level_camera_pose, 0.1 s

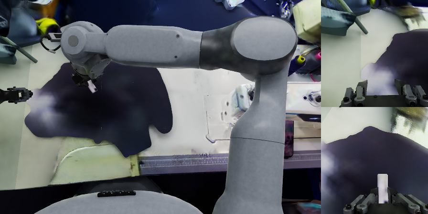R -116 762 316, -8 99 12, 81 0 59, 18. L -296 710 248, 11 91 39, 99 -13 4, 53. Camera 846, 15 94 30, 99 -16 0
R471691329492599512581500559018 L426677312511591539599487504053

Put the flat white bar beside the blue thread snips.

R471691328492599511581500559000
